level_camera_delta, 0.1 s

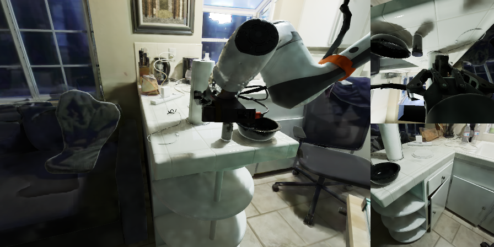R 90 190 602, -9 60 79, -100 -6 -7, 43. Camera 657, 1 40 92, 100 -2 0

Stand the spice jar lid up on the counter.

R479531500522499498460
